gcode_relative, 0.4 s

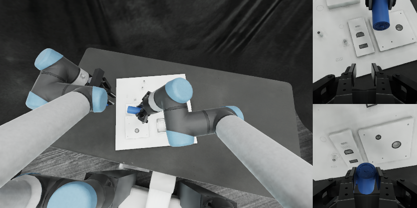R 358 139 108, 0 50 -86, -100 -1 0, 31. L 391 282 105, 0 -49 -87, -100 -1 0, 27. Camera 143 26 758, 37 7 -93, 18 -98 0

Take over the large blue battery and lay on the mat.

T1 G91 G1 X0.0 Y0.0 Z0.0 A0.0 B0.0 C0.0 S0.3
T2 G91 G1 X-12.4 Y-21.5 Z4.4 A-0.2 B-0.1 C0.0 S26.9
